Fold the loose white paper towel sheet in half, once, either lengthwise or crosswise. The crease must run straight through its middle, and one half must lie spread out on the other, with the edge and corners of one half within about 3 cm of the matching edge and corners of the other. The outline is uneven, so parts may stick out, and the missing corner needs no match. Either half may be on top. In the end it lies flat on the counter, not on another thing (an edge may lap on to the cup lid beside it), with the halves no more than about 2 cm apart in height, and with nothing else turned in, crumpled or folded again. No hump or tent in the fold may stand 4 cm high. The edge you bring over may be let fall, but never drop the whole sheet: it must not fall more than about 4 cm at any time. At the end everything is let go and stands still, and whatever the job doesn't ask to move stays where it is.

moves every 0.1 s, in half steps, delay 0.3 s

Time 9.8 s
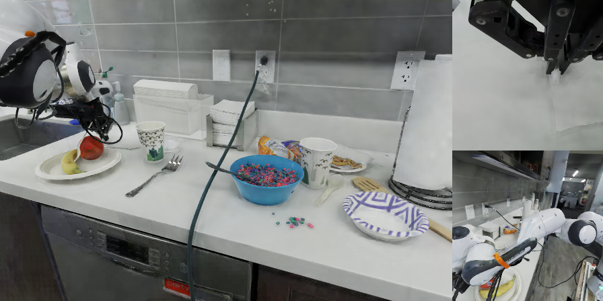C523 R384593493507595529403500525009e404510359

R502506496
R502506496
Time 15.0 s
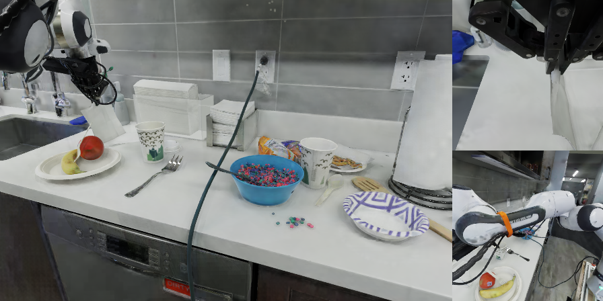C523 R383559492496595530404488525009e408495354

hold
hold
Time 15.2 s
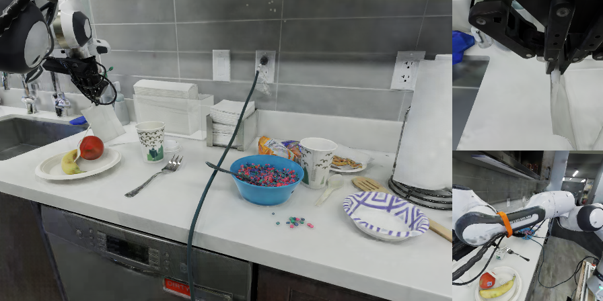C523 R383559492495595530404488525009e407496354

hold
hold
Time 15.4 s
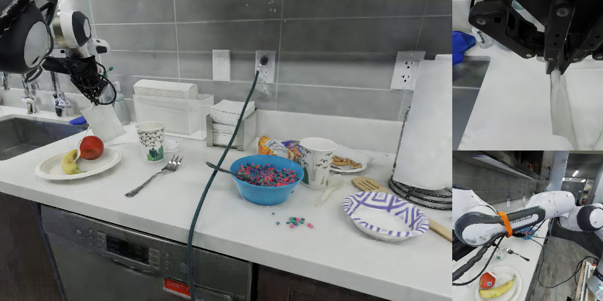C523 R382559492496595530404488525009e407496354

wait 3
R530498491502500502491
R557496484504500506491
R577494477506500510491
R591506461502498510491
R590516449500496508491
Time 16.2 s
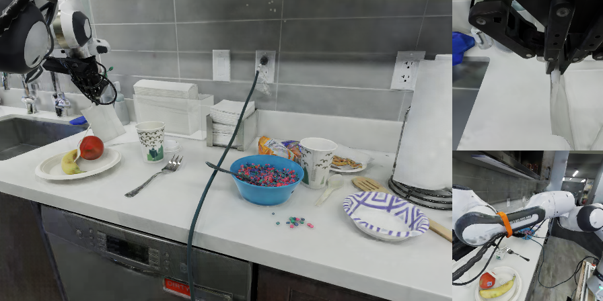C523 R384559493496595531404487525009e408496354

R574520441498496506491
R562534440498496504491
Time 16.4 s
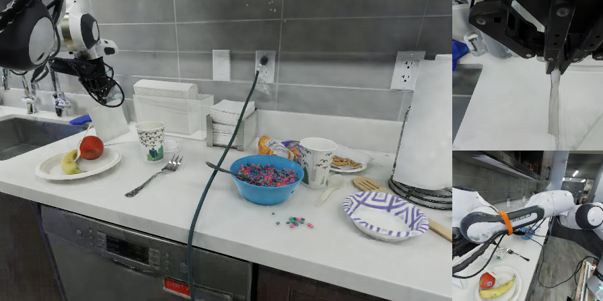C523 R390559494494594533405485526009e412494353

R556542440498496504491
R546544442498494502491
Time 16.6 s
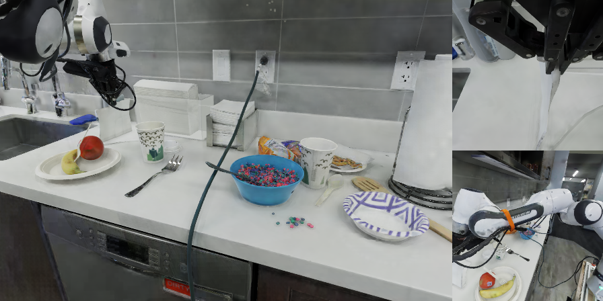C523 R399560493493594534405483526009e416491352

R546550444498494502491
R546554448498494502491
